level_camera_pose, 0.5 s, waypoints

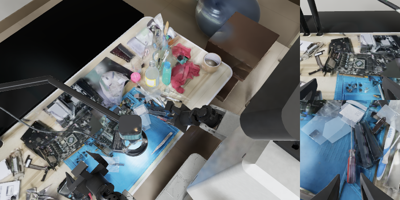R 82 902 337, -62 75 24, 37 0 93, 28. L -244 775 128, -72 32 61, 65 1 76, 89. Camera 941, 0 90 43, 100 0 0
R520725334438575524537500593028 L439694282428532561565501576089

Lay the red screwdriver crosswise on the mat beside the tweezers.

R520728335437574523536501593029
